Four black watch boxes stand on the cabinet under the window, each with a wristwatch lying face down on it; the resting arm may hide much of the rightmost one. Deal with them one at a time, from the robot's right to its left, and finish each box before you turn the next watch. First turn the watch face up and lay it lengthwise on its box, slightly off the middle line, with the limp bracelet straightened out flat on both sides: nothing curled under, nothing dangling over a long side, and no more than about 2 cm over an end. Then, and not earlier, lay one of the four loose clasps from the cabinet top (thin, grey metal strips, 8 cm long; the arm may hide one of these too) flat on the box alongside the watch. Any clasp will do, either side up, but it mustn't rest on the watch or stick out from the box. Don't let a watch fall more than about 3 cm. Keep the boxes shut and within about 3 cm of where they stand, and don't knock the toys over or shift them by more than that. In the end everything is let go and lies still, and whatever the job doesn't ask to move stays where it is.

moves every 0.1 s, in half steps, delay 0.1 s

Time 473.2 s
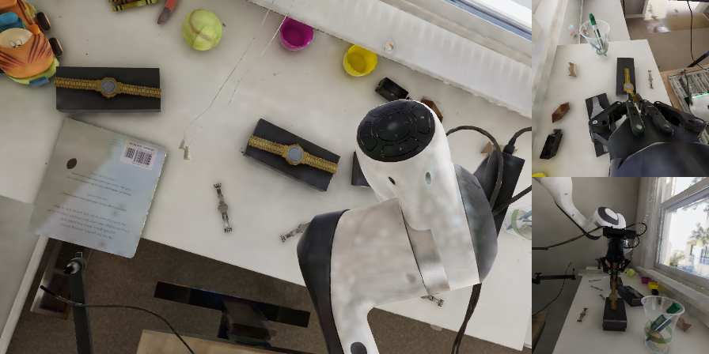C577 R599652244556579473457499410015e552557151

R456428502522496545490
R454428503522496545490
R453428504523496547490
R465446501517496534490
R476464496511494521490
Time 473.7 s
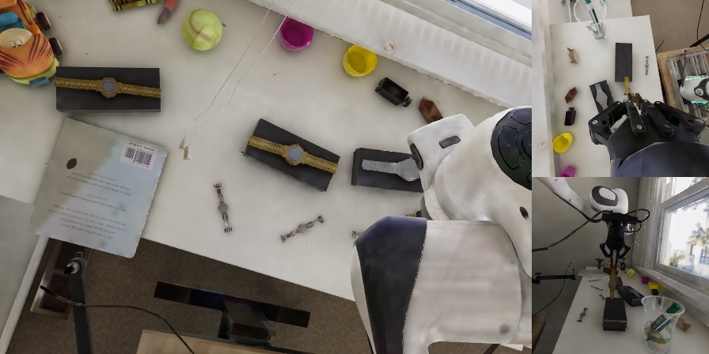C577 R593641246532593484457499410015e552556141

R481480493506494510490
R481490493503494505490
R484492494503496505490
R486492492503496505490
R489492490503496505490
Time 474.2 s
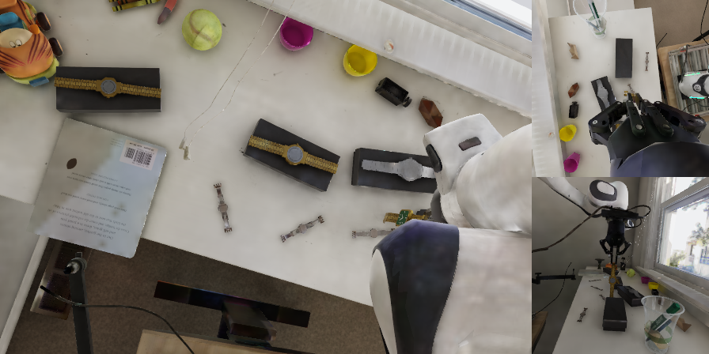C577 R591638247527595487457500409015e552557138

R494492490
R496496490
R497500492
R498502497
hold
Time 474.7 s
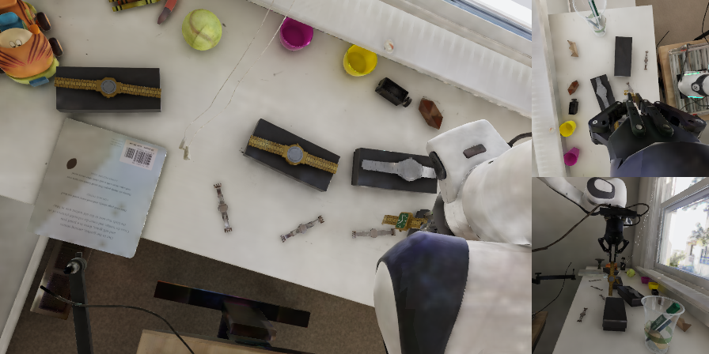C577 R590637245526596489459500409015e552557136

R499504503
R502502503
R502502503
R502500503
R502500503
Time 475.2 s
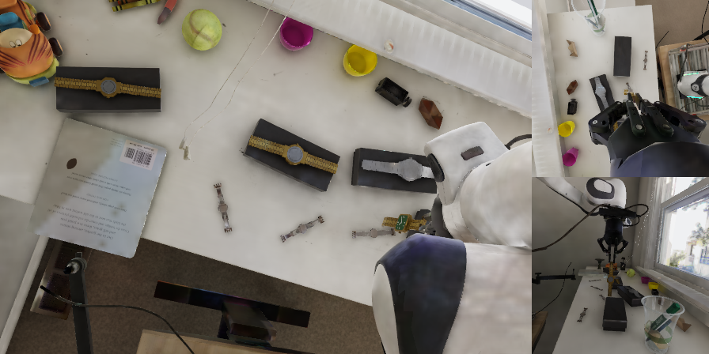C577 R590637245526596488459500409015e552557136

R502500503
R502500503
hold
hold
hold
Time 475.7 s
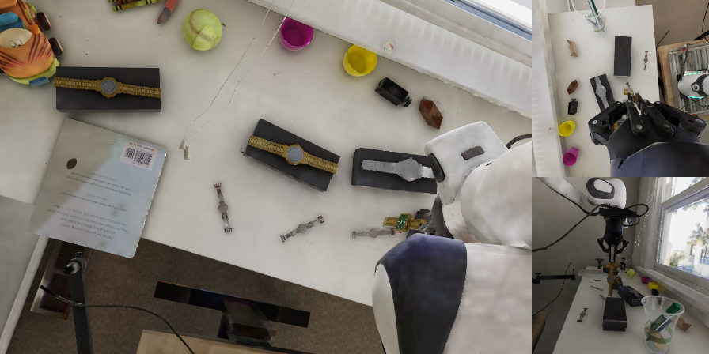C577 R590637245526596489459500409015e552557136

hold
hold
hold
hold
hold
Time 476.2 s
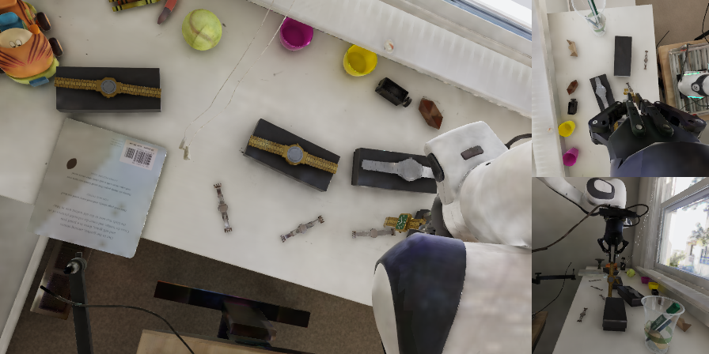C577 R590637245526596489459500409015e552557136

hold
hold
hold
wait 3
R529500489504502510490
R555500479507504519490
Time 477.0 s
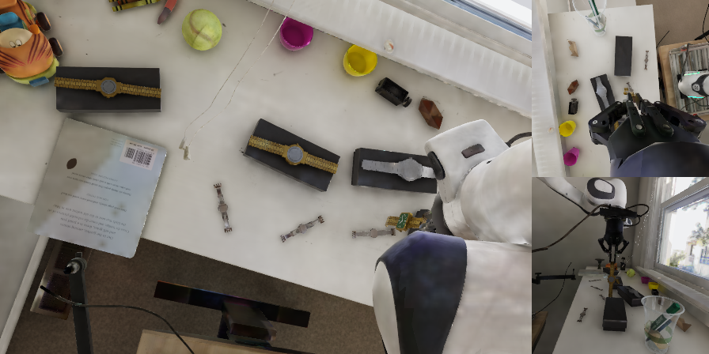C577 R590637245525596489459500409015e553557136

R557500478508504521490
R567498472512502526490
R566496470515500528490
R549494473513498525490
R548488472515498528490
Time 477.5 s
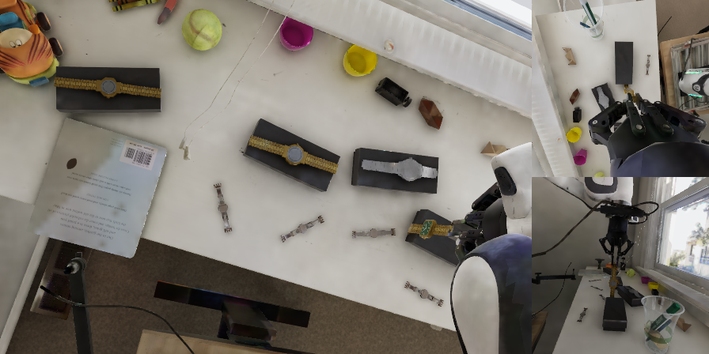C577 R603638242512599493455499411015e555557135

R545484474518498532490
R540478477521498537490
R536472478522496538490
R533480474523496540490
R531488474521494541490
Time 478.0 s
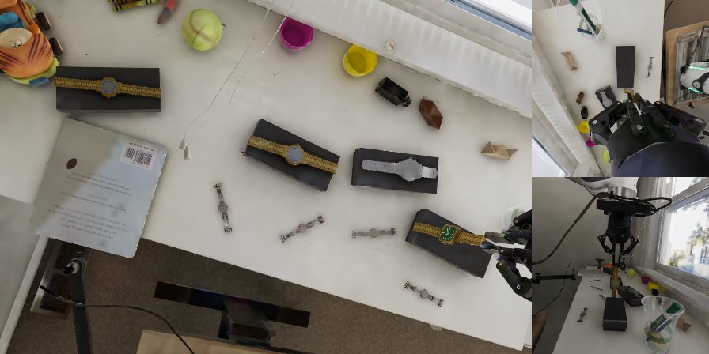C577 R613636238494600503453500412015e558557133

R533508470518494540490
R536522470516494540490
R537548472511494533490
R537566476509494525490
R521554484502494515490
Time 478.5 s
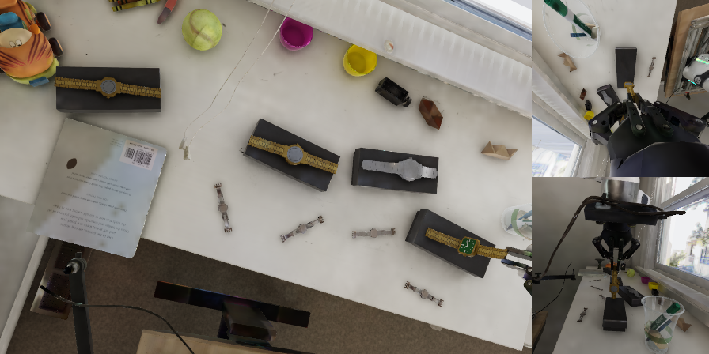C577 R623639232469594518453501412015e562558134

R520560487503494512490
R520560490505494511490
R518550491505494508490
R521552489505496508490
R519548493504496507490
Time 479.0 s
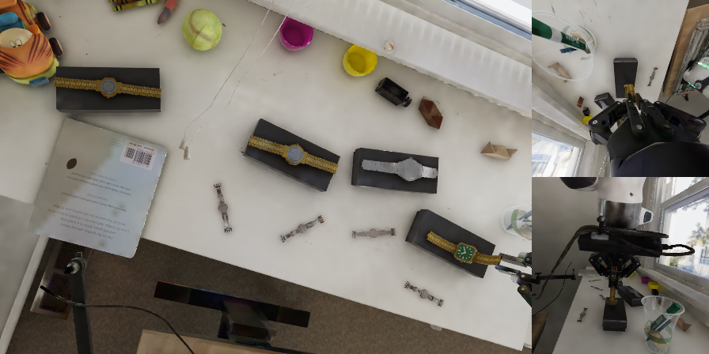C577 R629649229462591519454499411015e565558142

R517546494504496507490
R516542495504496507490
R510530496503496505490
R506524498502496503490
R504520500
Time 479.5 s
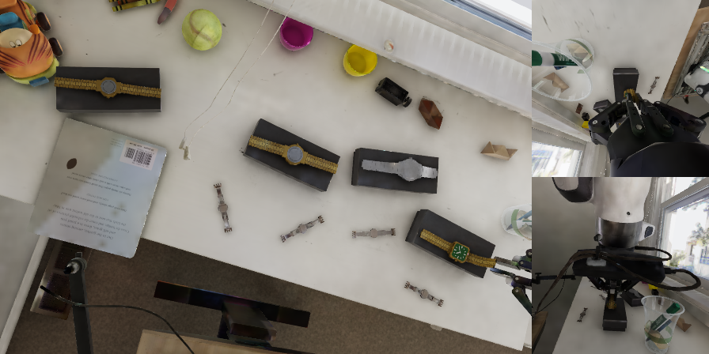C577 R633657227459589520454499411015e567558148

R503518501
R503518501
R503520501
R503520501
R500516500
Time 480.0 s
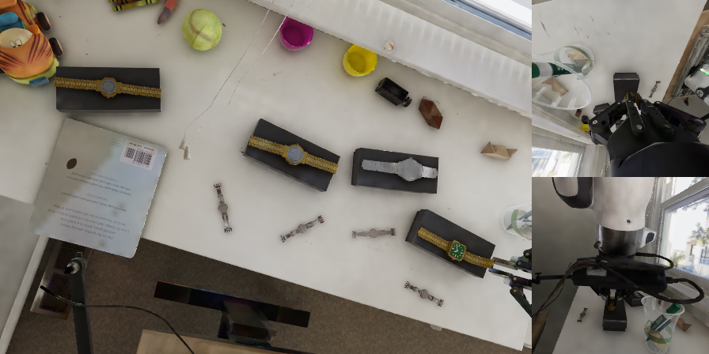C577 R634660226459589519454498411015e568559150

R498510501
R495506503
R495502503
R495502503
R495502503
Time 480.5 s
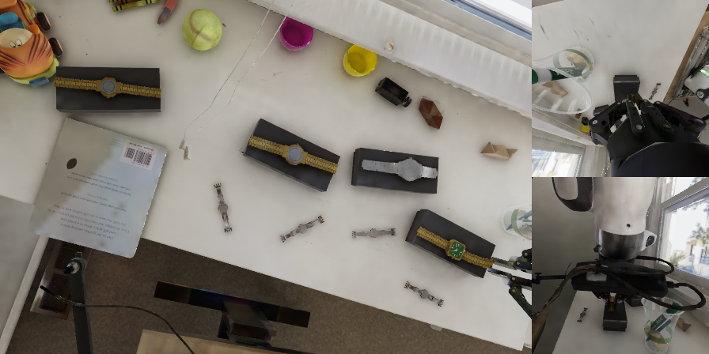C577 R635661226459589519455498411015e568559152

R494502502
R496502500
R496502500
R494502499
R496502498
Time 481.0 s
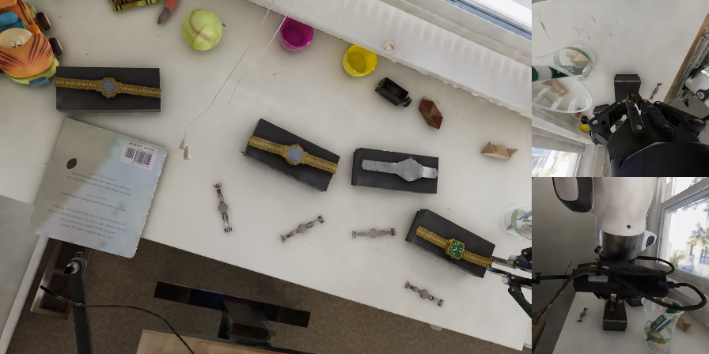C577 R635661226459589520456499410015e568559152

R496502498
R496502498
R496502498
R496502498
R496502498
R501510497
R504518495
R507522493
R509526492
R509526492498500501518
R507526493497500499518
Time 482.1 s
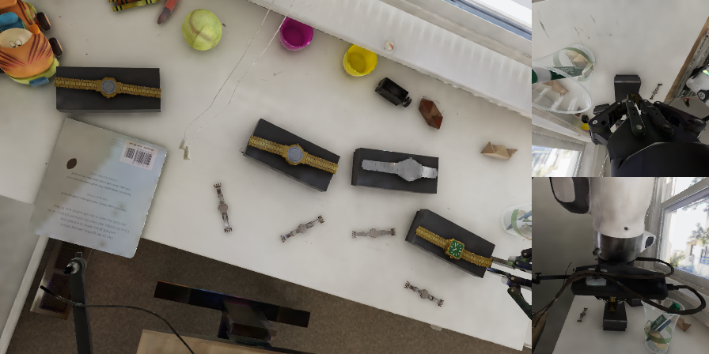C577 R635661226458588522455501411015e569559152

R506522494497500499518
R506514498499500498509
R508504505
R509498504
R508496505
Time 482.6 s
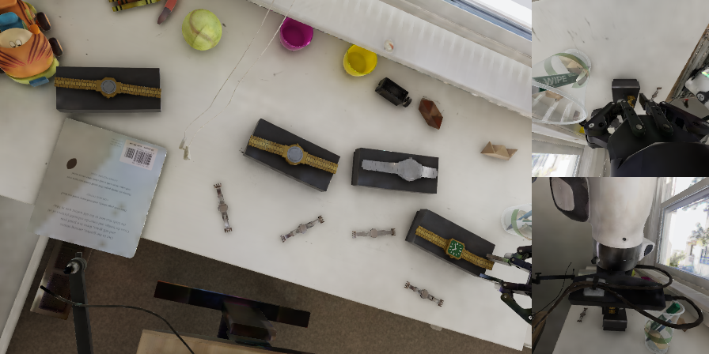C577 R635665225457588520456499410033e569559154

R504496502
R502496503
R501496502
R500496500
R483478492496500493500
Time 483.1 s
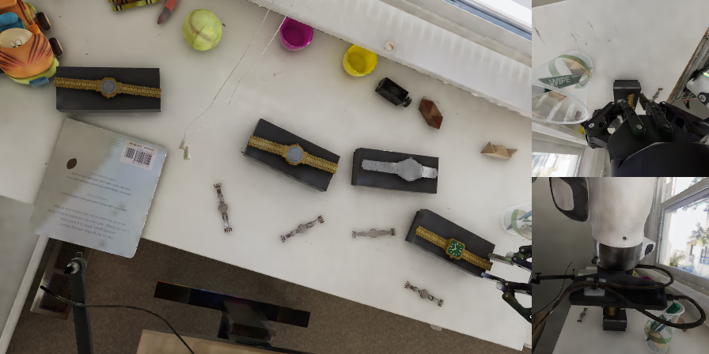C577 R636665225458588521455500411033e569559153

R467460485493500485500
R440460472487502475500
R414464462482504468500
R414474465487504473500
R408488459488504470500
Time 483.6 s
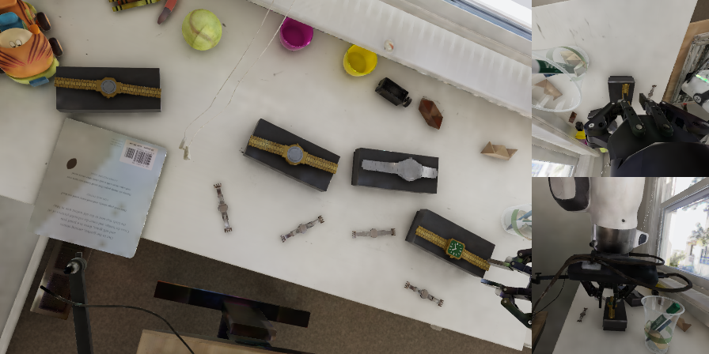C577 R631661223468594514456498410033e565558143

R411502450488506465500
R431508454489506471500
R434526456487506468500
R444540457486506466500
R457542461485506469500
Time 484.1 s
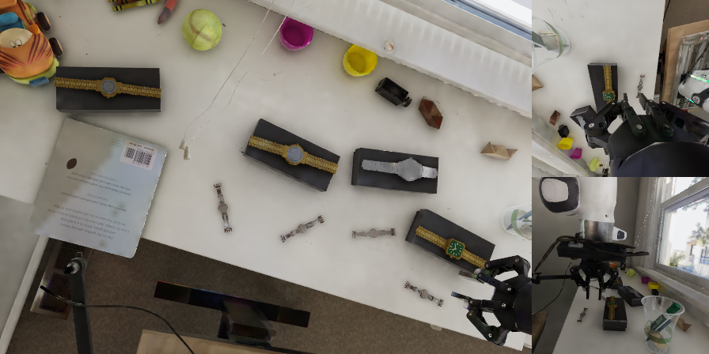C577 R617661218483598507456499410033e557559125

R465546468488506474500
R478544473492506479500
R488540477493506481500
R493536478492504484500
R497524481494504487500
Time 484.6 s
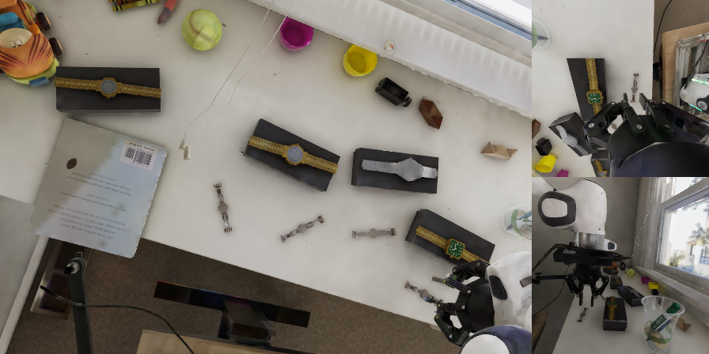C577 R611669215494600502455499411033e553559121

R500520486495504489500
R506518487496504490500
R506518487497504492500
R507516489497504492500
R509518487496504493500
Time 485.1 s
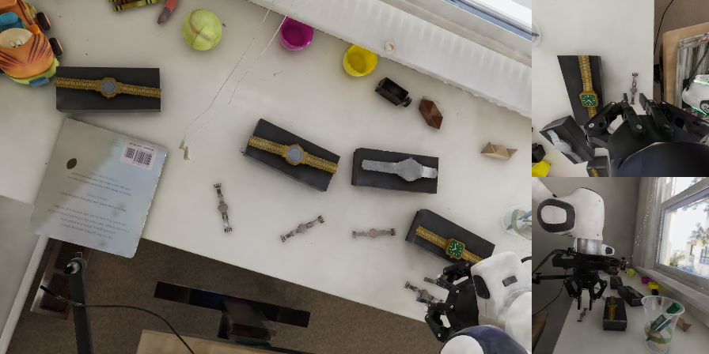C577 R610673214497600501455500411033e553559121

R510520489496504493500
R510518489496504493500
R510516489496504493500
R510512489496504493500
R510508489496504493500
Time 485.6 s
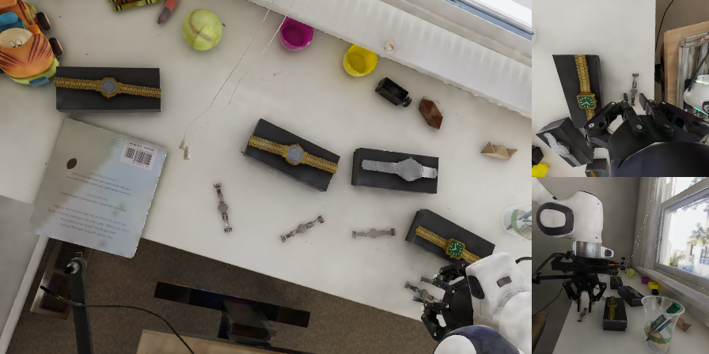C577 R609675214497600502455500411033e553559122

R511506491496504493500
R511506491496504493500
R509506492496504493500
R506504494
R502502496
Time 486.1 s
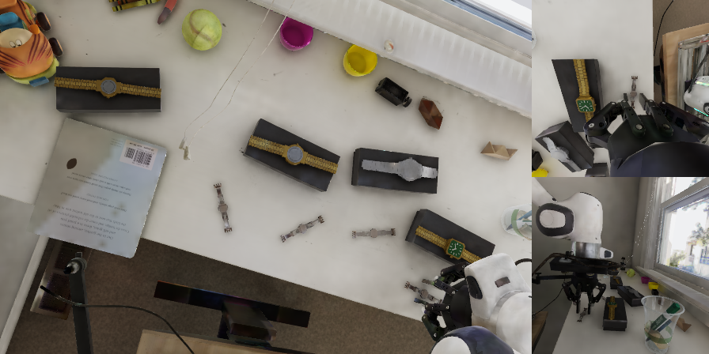C577 R611676213499600501453500412033e553559122

hold
hold
hold
hold
hold
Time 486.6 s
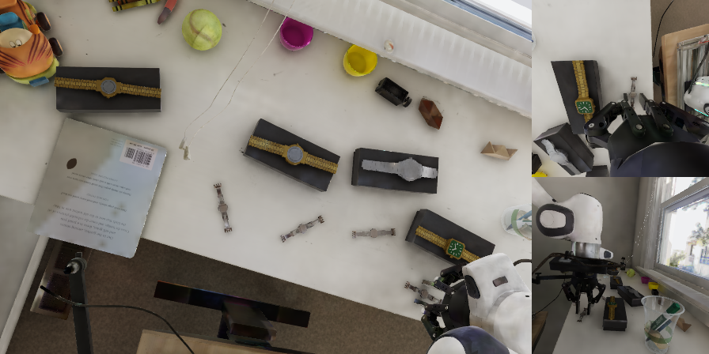C577 R611676213500600500453500412033e552559122

R500506500500498500500
R498510501500496500500
R498512501
R498510501
R500506500499496503467
R500506500499496503467
R499508498499496503470
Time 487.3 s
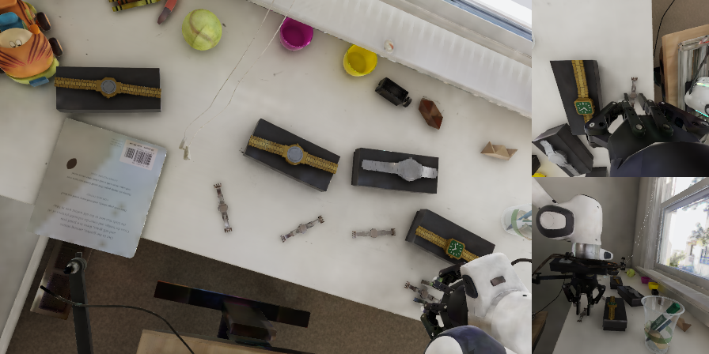C577 R611677213501600500453500412025e552559122

R496504498499496503481
R496504498499496503488
R496504498499496503488
R496504498499496503488
R496504498
R496504498
R496504498
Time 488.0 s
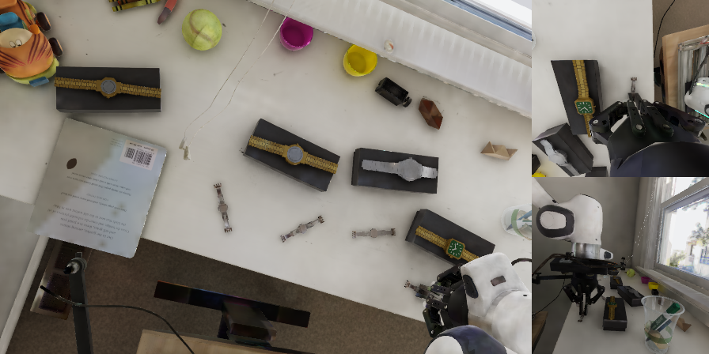C577 R611677213501600500454500411012e552559122

R496504498
R499468510
R503432519
R508398547
R513372572
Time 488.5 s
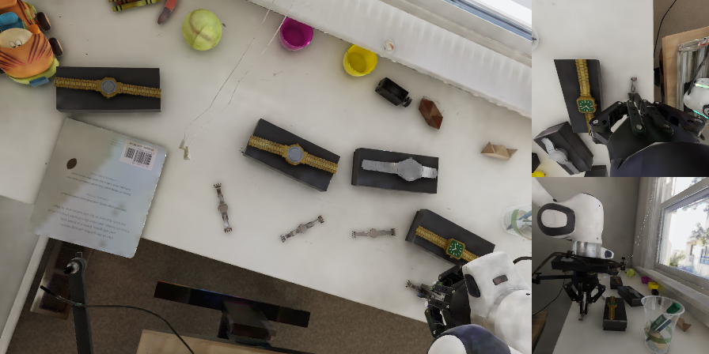C577 R612674214501600499455500411012e553559123

R511390592
R509422603
R511456607
R512486606496502505490
R513502599494502506490
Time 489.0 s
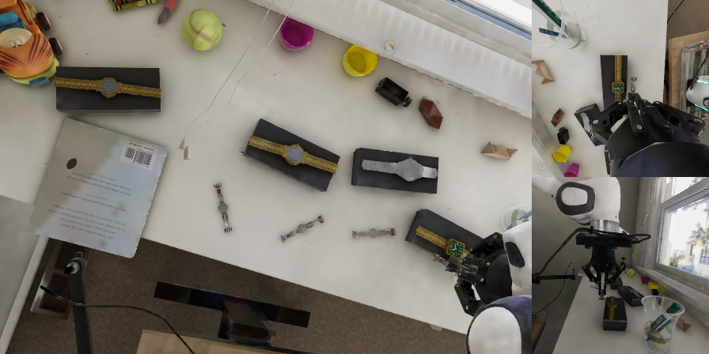C577 R615660228502600502456503410012e555558128

R512506590496502505490
R511504581
R511500569
R506502551
R502506537
